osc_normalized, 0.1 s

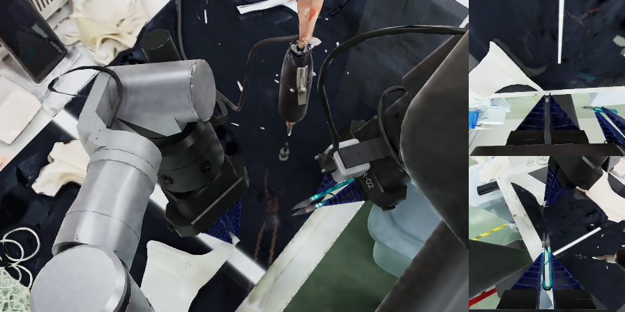R 205 -111 68, 30 57 -77, 88 -47 0, 18. L 275 13 56, -40 6 -92, -12 -99 -2, 9. Camera 129 190 943, 23 -29 -93, -78 -62 0

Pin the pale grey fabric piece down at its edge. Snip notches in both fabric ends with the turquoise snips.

[0.000, 0.000, 0.000, 0.000, 0.000, 0.000, 0.67, 0.008, 0.005, 0.022, 0.000, 0.000, 0.000, 1.00]
